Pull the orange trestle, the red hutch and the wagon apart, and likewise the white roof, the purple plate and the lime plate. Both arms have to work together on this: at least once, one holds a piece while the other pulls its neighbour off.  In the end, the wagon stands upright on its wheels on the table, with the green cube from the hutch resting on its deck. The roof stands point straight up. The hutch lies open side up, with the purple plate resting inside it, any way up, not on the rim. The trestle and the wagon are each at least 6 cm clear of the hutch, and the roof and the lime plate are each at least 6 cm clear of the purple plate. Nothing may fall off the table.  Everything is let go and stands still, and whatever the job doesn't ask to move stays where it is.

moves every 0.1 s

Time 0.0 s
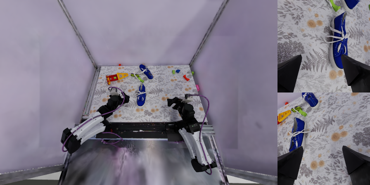C560 R565696349486527595590544501084 L463707362526542587589455495084

L498501504500502501500
L495502508500503503500
L489504520501509506500
L487504529501514510500
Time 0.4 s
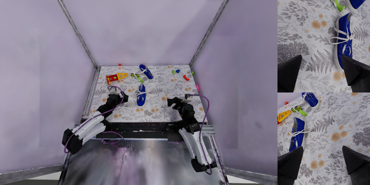C560 R565696349486527595590544501084 L459710366523546586591459497084

L483504544503523513500
L484500553505531516500
L485490564508538516500
L487481571513543517500
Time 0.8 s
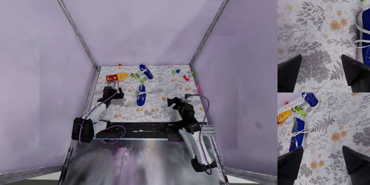C560 R565696349486527595590544501084 L447720380528560575595473485084

L487479573515546518500
L484482572515546519500
L481488569513545520500
L478496564509544521500
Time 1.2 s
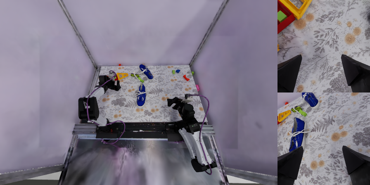C560 R565696349486527595590544501084 L439718404543561566587493450084

L476502559506542521500
L474505556504541521500
L474508552503540521500
L473509548501539520500
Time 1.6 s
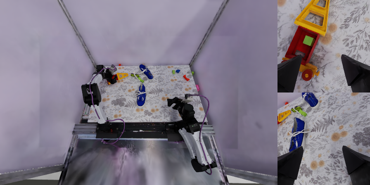C560 R565696349486527595590544501084 L428720427548569554564514424084

L478509537499534517500
L482509526498530514500
L490507509496523509500
L494504501496517506500
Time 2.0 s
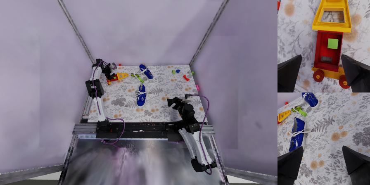C560 R565696349486527595590544501084 L421724441549576542540524411084

L498501493495511503500
L500499490496507501500
L500498491497504500500
L500498492498502499500
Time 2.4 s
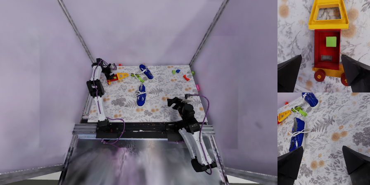C560 R565696349486527595590544501084 L421724440550578537533522408084

L500497495
L500497496
L500497496
L500496498
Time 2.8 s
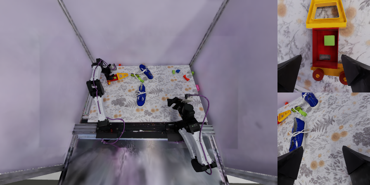C560 R565696349486527595590544501084 L421725439550579535532521408084

L501496499
L502495501
L503495502
L503495502
L502495502
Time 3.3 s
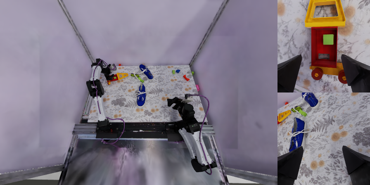C560 R565696349486527595590544501084 L420725438550579535532520408084

L502496502
L502496502
L501497501
L501497501
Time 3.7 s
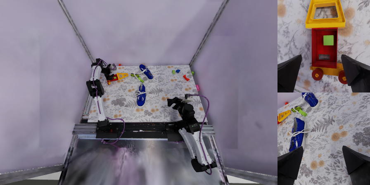C560 R565696349486527595590544501084 L421724438551579535532520408084

L501498501
L500498501
L506500502499501500500
L511503503497501499500
L514509503496502498500
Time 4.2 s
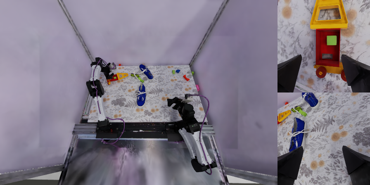C560 R565696349486527595590544501084 L421720440551577538532524408084

L517525500492502498500
L517541494489502497500
L515545493489501498500
L511541494492500498500
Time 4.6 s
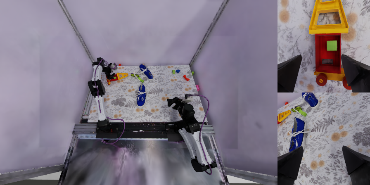C560 R565696349486527595590544501084 L423725441552578535530521407084

L508539496494500499500
L507536498495500499500
L507529500497500499500
L506525500497500499500
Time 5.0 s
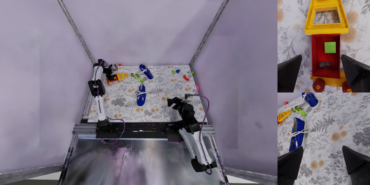C560 R565696349486527595590544501084 L424729441553578534531520407084

L507525497495500499500
L507522497495500499500
L507521497495500499500
L507521497495500499500
L507521497495500499500
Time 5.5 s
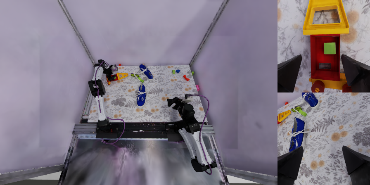C560 R565696349486527595590544501084 L424732441553578533531518407084

L506518497496500499500
L504512498
L502504499
hold
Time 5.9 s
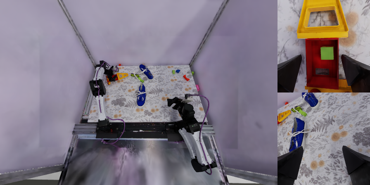C560 R565696349486527595590544501084 L425735441553579531531516406084

L499502498
L499501498
hold
L499497500
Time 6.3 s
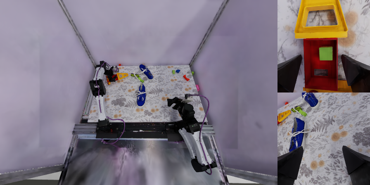C560 R565696349486527595590544501084 L426736440553579530531515406084

L499497500
L499497500
L499497500
L499497500
L499497500
L499497500501500501477
L499497500501500501477
L499497500501500501483
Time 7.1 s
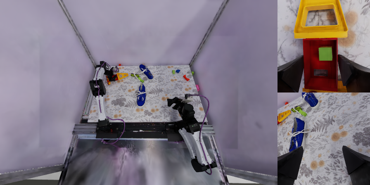C560 R565696349486527595590544501084 L426736440554579530531515406068

L499496501501500501494
L499496501501500501494
L499496501501500501494
L499493501501500501504
L499490501
L500481499501500500490
L500472498501500499490
L502460492503500494490
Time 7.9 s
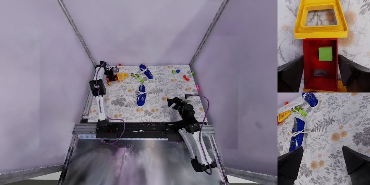C560 R565696349486527595590544501084 L426736439554579529531514406067

L504449488505500489490
L508443480506499484490
L510441476507499481490
R495500502500499499500 L512451468507496483490
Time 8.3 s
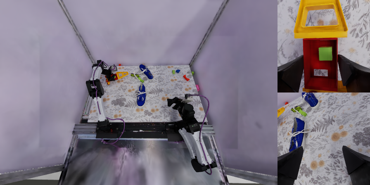C560 R565696349486527595590544501084 L428723431562572531533512406067

R491500503499498498500 L515462465507494486490
R478499508499494495500 L520474458507491490490
R470496514500494492500 L521478459508489493490
R457490522501491489500 L521481460509488495490
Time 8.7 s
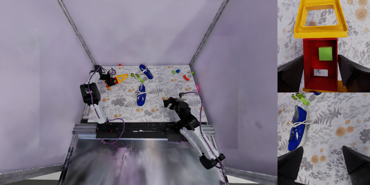C560 R556701350476536590592537510084 L432718412565567536542508410067

R448484528503491488500 L523481462509488497490
R442474534505490489500 L523484463508488498490
R436466538508488489500 L520488462506487500490
R432463539509486490500 L517491461505486501490
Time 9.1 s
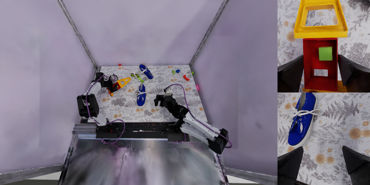C560 R537704356470549581595521523084 L441715393563564545550511414067

R428464538508484490500 L516492460504485501490
R427467535507482490500 L515493459504484501490
R425469534506481489500 L515493459503483501490
R424474531504479488500 L513494462503483501490
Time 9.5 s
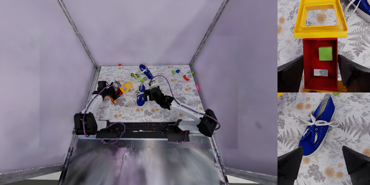C560 R514701367464555575592507539084 L448713375558563552558513420067

R424478529502478487500 L511496465502484500490
R427482525500477486500 L507498474501485500490
R431486522499477484500 L503499480500485500490
R441490516498479484500 L500501489498487501490
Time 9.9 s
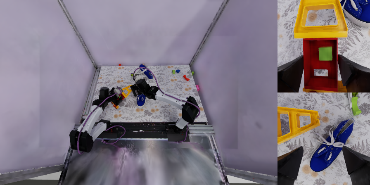C560 R490698377456560567582497557084 L453711363554560559565515425067

R451493512498481485500 L498503493497489502490
R469495505498486488500 L495504500497491502490
R482494502499489490500 L495505504497492502490
R494494498499493494500 L494504506498494502490
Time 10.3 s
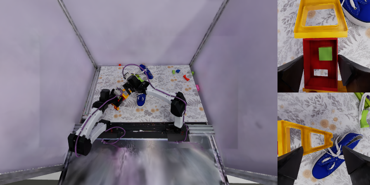C560 R478699381455567559573490567084 L453711361551561561569514429067

R498491498500495496500 L496502507499495502490
R500491498501497498500 L497502507500496502490
R499490499 L497501507500496502490
R498489500 L498501507500497501490
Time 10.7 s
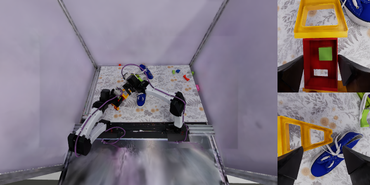C560 R479699380456569558572488569084 L452712361549562562570514430067

R498489500 L498499506
R498490501 L500497506
R498493500 L500494505
R499496500 L501493505503500499490
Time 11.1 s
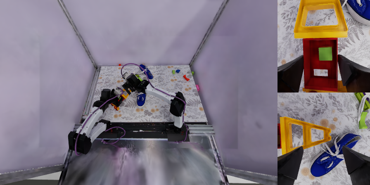C560 R478697380455568558571487569084 L451713361547564561571513431067

R500498499 L501493504503500499490
R500498500 L501494503
L500495502
R500498500 L500496501
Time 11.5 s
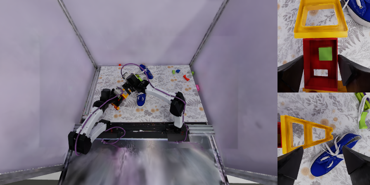C560 R478697380455568558571487570084 L452712362547563562571514431067

L500497501
L501497500
L500498500
L500498500
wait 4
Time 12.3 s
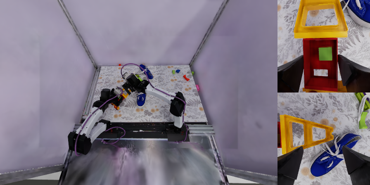C560 R478697380455568558571487570084 L452712362547562563571515432067

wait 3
R496497503
R491495506501499501500
R485498510
R481508512501498500500
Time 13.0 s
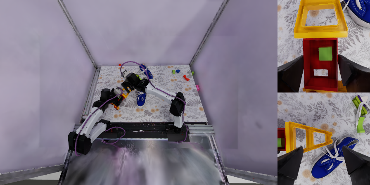C560 R475692382452564560571488569084 L452712362547562563571515432067

R484527510499498497500
R489539507499498496500
R491537506499498497500
R492534506
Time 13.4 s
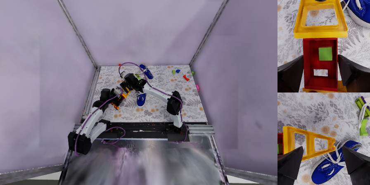C560 R472697384453565559570487570084 L452712362547562563571515432067

R494533505
R495533504
R497529503499499497500
R498524502
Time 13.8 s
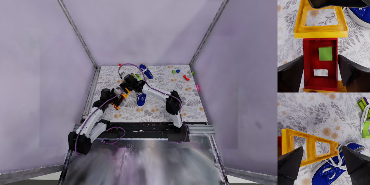C560 R471700385452565559570487570084 L452712362548562563571514431067

R500522501499499497500
R501522501499499497500
R501523500498499497500
R501520500498499497500
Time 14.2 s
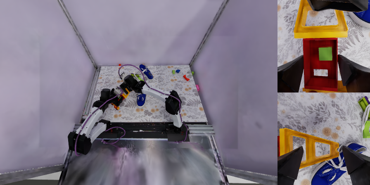C560 R471703385453566559570487571084 L452712362548562562571514431067

R500513500499500498460
R499505500500500499460
R500499500500500500460
R500498501500500501460
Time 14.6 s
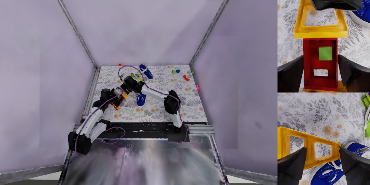C560 R471706385454567558569486571068 L452712362548562562571514431067

R500498501500500501460
R499498500500500501460
R501498501
R503497503
R507496508
R512495512
R515495518
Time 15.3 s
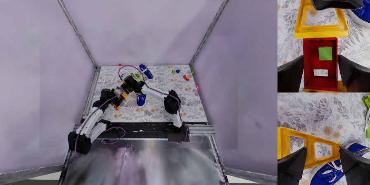C560 R471706385452567556568488572068 L452712362547562562571514431067

R519494522
R514494533
R509496542503503499490
R492501549
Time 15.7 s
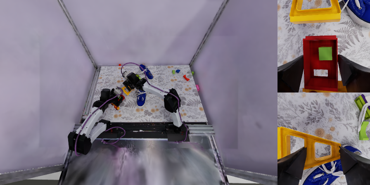C560 R474707395453567558570487571068 L452712362548562562571514431067

R478505552501499500490
R476520544498494501490
R480533535495491501490
R488548519492487501490
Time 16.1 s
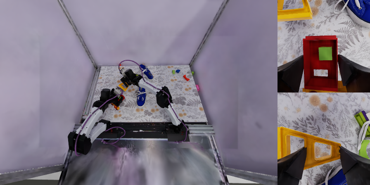C560 R466716409450567555567489574068 L452712362548562562571514431067

R487551511491484503490
R486548505492483505490
R482540505494483507490
R484526506497487508490
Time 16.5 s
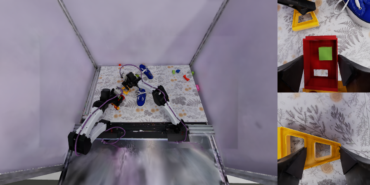C560 R464737409444572540556498583068 L452712362548562562571514431067

R487516507499491507490
R490502507502495506490
R494500505501497504490
R496500504501498503490
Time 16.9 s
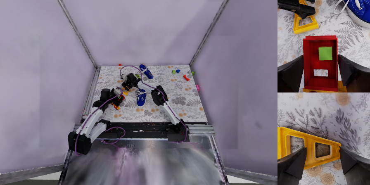C560 R462740410438569537552500586068 L452712362548562562571514431067

R498500503
R500500502
R501500502
R502501501499499500516
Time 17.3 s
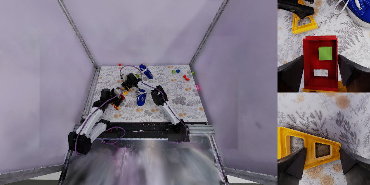C560 R461739411437568538551500586068 L452712362548562562571514431067

R502502501498499500516
R502502501499500500515
R503502501
R502500502
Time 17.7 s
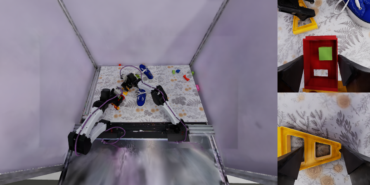C560 R461740411437568537551500586083 L452712362548562562571514431067

R502500501
hold
R501494499
R501489499
R502473498
R503456497
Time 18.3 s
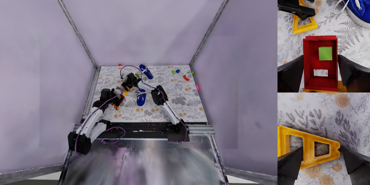C560 R462739411437569536551501586083 L452712362548562562571514431067

R506440493
R508425489502500502500
R515426472505501505500
R519426458508502508500
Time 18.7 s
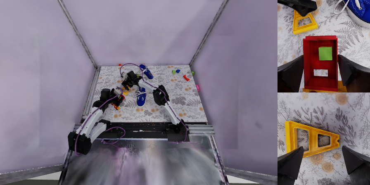C560 R466731406439572534551502586083 L452712362548562562571514431067

R524434441512503511500
R520437439516504515500
R515443436518505517500
R514446438519506518500
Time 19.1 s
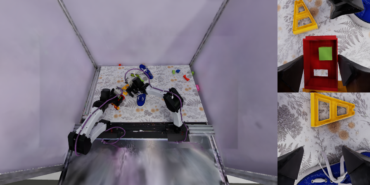C560 R477722382436566538550499586083 L452712362548562562571514431067

R516446442519507519500
R519447443518508519500
R516450441519509520500
R512455438519510521500
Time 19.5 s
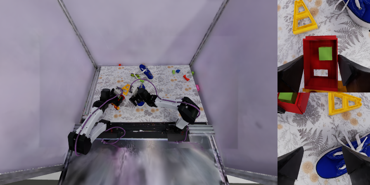C560 R483713360429552547551493585083 L452712362548562562571514431067

R494467439520511523486
R480477442520513524486
R462487454521515526475
R453493462521517527484
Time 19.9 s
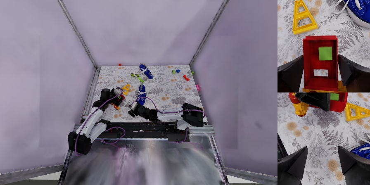C560 R475713335422532554552485584060 L452712362548562562571514431067

R454496475519518527479
R460491482517518526489
R465472499513516526490
R464458511510513525500
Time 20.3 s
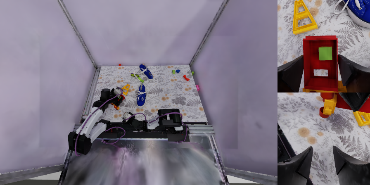C560 R461722327424514563560478577043 L452712362548562562571514431067

R473457519506510521500
R481467520503508515500
R492479515501506509500
R497486510501505505500
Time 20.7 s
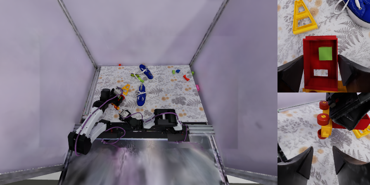C560 R455716331426503567566483573042 L452712362548562562571514431067

R499488505501504504500
R499489503501503504500
R499489503500503504500
R499489503500503504500
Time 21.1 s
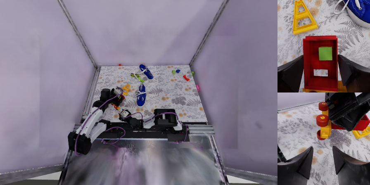C560 R455715332426502567566483573042 L452712362548562562571514431067

R499490503500503504500
R500492502500503503500
R500495501
hold
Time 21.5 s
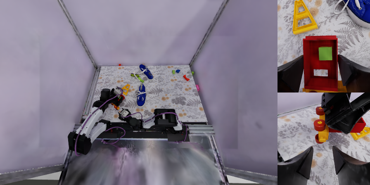C560 R455713333428500570569485571042 L452712362548562562571514431067

hold
R499500498
R499500498
R499500498
R499500498
hold
R496501502499499500500
R493501507498499501500
R488502511
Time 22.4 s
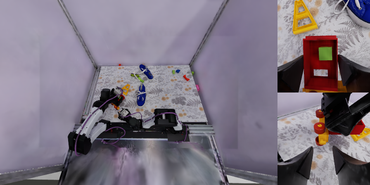C560 R454711333429498570570487570042 L452712362548562562571514431067

R485506515497499500500
R485510517497499499500
R485513515497499497500
R488512510498498497500
